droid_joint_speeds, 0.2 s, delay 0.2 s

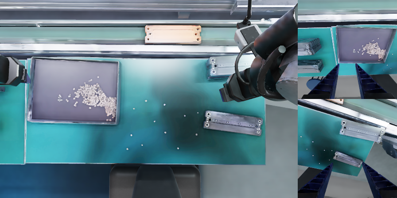R joints -60 -58 47 -106 -77 97 -50, 347 -209 161, 0 1 -100, 29 -96 -1, 76. L joints -44 63 -27 -98 72 101 55, 368 310 165, 0 -1 -100, 0 -100 1, 43. Camera 302 -1 704, 4 1 -100, 0 -100 -1

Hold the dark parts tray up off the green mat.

[0.16, -0.12, 0.11, -0.25, 0.13, -0.16, -0.53, 0.27, 0.11, 0.00, -0.03, 0.07, -0.07, -0.13, 0.10, 0.63]
